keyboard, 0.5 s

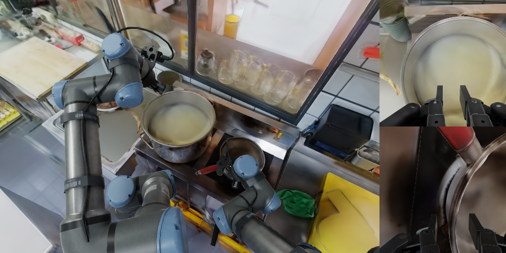R 221 913 387, 11 95 30, 33 -32 89, 40. L -128 592 616, 24 89 38, 85 0 -52, 22. Camera 1006, 0 81 59, 100 0 0

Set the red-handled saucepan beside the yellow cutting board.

R> f5 w1 L> x1
